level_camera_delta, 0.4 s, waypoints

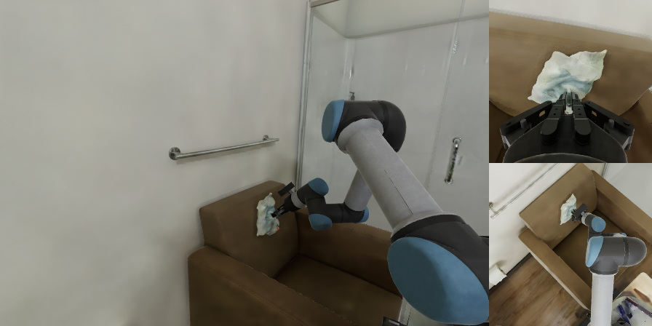R 156 495 1045, -51 67 54, 62 -14 77, 10. Camera 448, 0 23 97, 100 -2 0

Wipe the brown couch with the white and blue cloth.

R511539490492504508490
